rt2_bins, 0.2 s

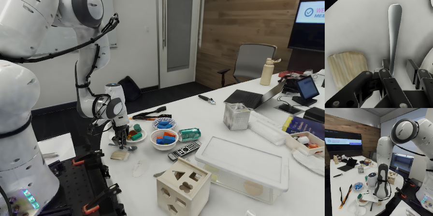R 368 297 14, 2 0 -100, 76 65 2, 33. Camera 136 -521 646, 45 77 -45, 86 -51 -1

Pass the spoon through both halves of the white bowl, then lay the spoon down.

0 128 128 128 128 128 128 158
